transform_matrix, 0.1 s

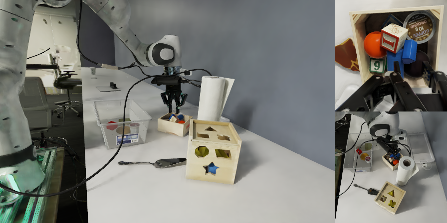R 619 81 88, 7 -5 -100, -56 82 -8, 37. Camera 217 -640 351, 43 85 -31, 90 -44 4
matrix: -0.823 -0.563 0.070 0.619 -0.567 0.822 -0.050 0.081 -0.029 -0.080 -0.996 0.088; gripper: 0.037

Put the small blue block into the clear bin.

matrix: -0.811 -0.581 0.069 0.615 -0.584 0.811 -0.040 0.078 -0.033 -0.073 -0.997 0.078
